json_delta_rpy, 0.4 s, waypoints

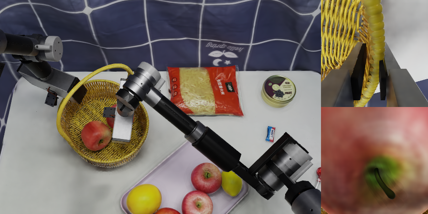R 500 90 43, 33 14 -93, 94 -12 31, 81. L 555 246 71, 17 -8 -98, 42 91 0, 9. Camera 74 -16 883, 48 0 -88, 0 -100 0

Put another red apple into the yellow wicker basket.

{"right": {"position": {"x": -6.3, "y": -2.9, "z": 17.5}, "rotation": {"roll": 0.2, "pitch": 0.1, "yaw": 0.3}, "grip": 1.00}, "left": {"position": {"x": 0.0, "y": -0.1, "z": 0.0}, "grip": 0.09}}
